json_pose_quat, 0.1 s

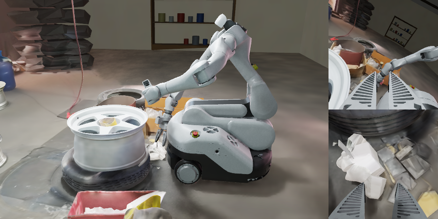R 439 -227 51, 22 32 -92, 73 -68 -6, 84. L 422 39 527, 10 -95 -29, -86 -23 46, 32. Camera 109 1775 1073, 14 -93 -34, -99 -15 0
{"right": {"position": [0.439, -0.227, 0.051], "rotation": [0.106, -0.902, -0.384, -0.169], "gripper": 0.084}, "left": {"position": [0.422, 0.039, 0.527], "rotation": [0.497, 0.712, -0.373, 0.328], "gripper": 0.032}}

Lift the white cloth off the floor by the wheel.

{"right": {"rotation": [0.106, -0.901, -0.385, -0.169], "gripper": 0.085}, "left": {"position": [0.416, 0.035, 0.527], "rotation": [0.518, 0.740, -0.305, 0.302], "gripper": 0.044}}
